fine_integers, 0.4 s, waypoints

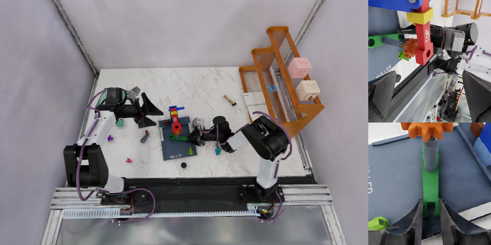R 270 11 32, 16 95 -28, 99 -16 0, 20. L 300 154 190, 30 -84 -46, 4 -47 88, 86. Camera -167 28 953, 50 0 -87, -1 -100 -1
27033,1144,3207,-15483,-13155,-11681,1984,29980,15430,18993,20444,2284,2884,8554

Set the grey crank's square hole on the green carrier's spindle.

26925,1075,4841,-15236,-13184,-11837,0,29982,15430,18993,20444,2284,2885,8602
